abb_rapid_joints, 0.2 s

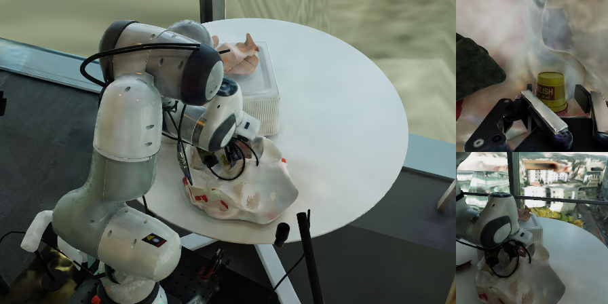R joints 4 25 2 -141 6 176 39, 515 50 34, 17 3 -98, 62 77 14, 60. Camera -307 -410 1200, 55 31 -77, 50 -87 1
MoveAbsJ [4.1,24.6,1.6,-140.8,5.8,176.1,38.5], vmax, fine, tool0;
g_MoveTo 59.7;

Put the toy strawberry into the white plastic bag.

MoveAbsJ [4.3,23.7,1.4,-141.2,5.7,175.5,38.7], vmax, fine, tool0;
g_MoveTo 59.8;
